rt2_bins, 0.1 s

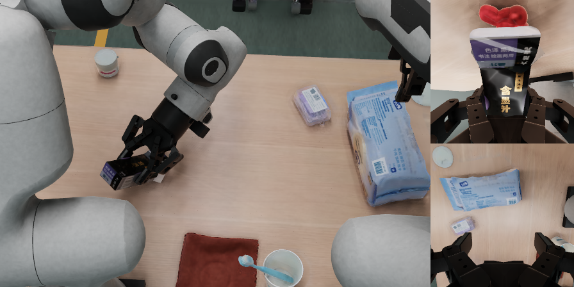R 329 -257 321, -1 -1 -100, -100 0 1, 85. L 274 209 70, -64 59 -49, -68 -73 1, 50. Camera -256 16 1006, 54 3 -84, 5 -100 0

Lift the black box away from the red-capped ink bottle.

0 128 128 128 128 128 128 0 127 128 128 128 128 128 105
